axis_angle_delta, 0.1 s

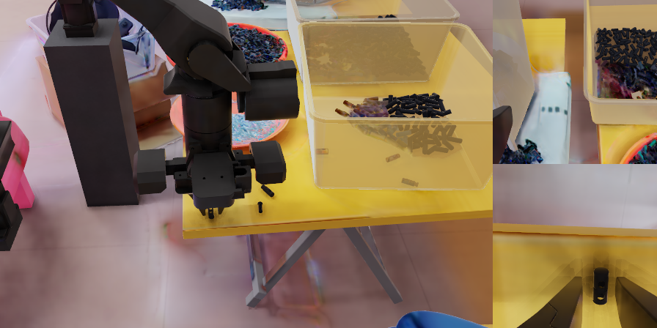R 290 -291 17, -1 1 -100, -100 -8 1, 17. L 349 316 304, 79 2 -62, 2 -100 -1, 86. Camera 308 -787 499, 4 77 -64, 100 -6 0

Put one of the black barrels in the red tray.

right position: -0.1 0.0 -0.4; rotation: -0.40 0.28 -0.88 0.1; gripper: 1.3
